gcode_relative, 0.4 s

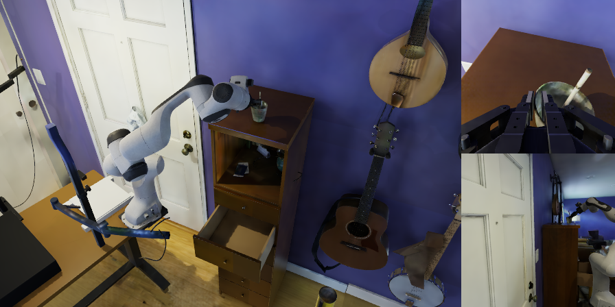R 419 348 80, -20 79 -58, 92 35 16, 10. Camera 1179 -681 856, -50 59 -64, 77 64 -1

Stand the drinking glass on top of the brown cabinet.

G91 G1 X-1.7 Y3.9 Z-4.4 A-0.1 B0.0 C0.2 S0.1
